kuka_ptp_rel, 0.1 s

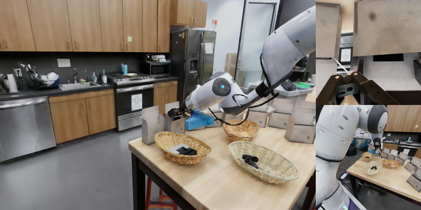R joints -36 31 39 -106 -124 166 111, 752 39 103, 80 -4 -59, 5 100 1, 73. Camera 77 516 423, 84 -45 -31, -47 -88 1

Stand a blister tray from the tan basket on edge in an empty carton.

PTP_REL {A1 0.44, A2 -0.02, A3 -0.50, A4 0.16, A5 -0.05, A6 0.17, A7 0.20}
GRIP(62.0)
